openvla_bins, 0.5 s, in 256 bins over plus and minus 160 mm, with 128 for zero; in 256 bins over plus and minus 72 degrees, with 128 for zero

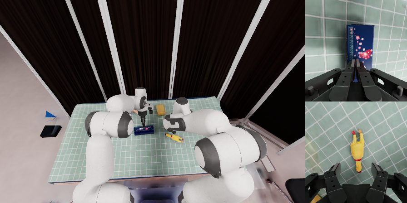R 177 208 1113, 2 65 76, -50 67 -55, 60. L -73 197 1231, 5 90 44, 9 43 -90, 1. Camera 1125, -2 -65 -76

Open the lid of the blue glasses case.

128 128 128 128 128 128 179 127 122 134 122 129 128 0
